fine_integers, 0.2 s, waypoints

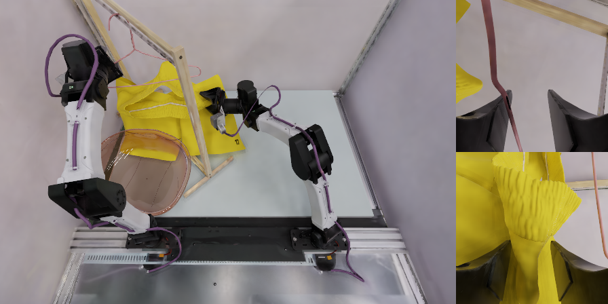R 475 123 251, 10 99 -8, 12 7 99, 48. L 477 403 442, 86 40 -31, 18 32 93, 43. Camera -121 3 852, 51 3 -86, 1 -100 -3
47504,12262,25094,-2459,-22847,-21219,4801,47688,40294,44222,9184,18616,11772,4335

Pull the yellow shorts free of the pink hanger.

47170,12564,24797,-2354,-22755,-21129,1178,47484,40153,44506,9171,18513,11763,4389
